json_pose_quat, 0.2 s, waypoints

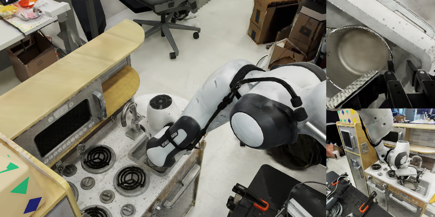R 663 -134 88, 4 -8 -100, -59 80 -9, 24. Camera 230 404 1045, 45 -56 -70, -78 -63 0
{"arm": {"position": [0.663, -0.134, 0.088], "rotation": [0.006, -0.311, 0.949, -0.044], "gripper": 0.024}}

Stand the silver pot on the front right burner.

{"arm": {"position": [0.673, -0.137, 0.066], "rotation": [0.015, -0.310, 0.949, -0.049]}}
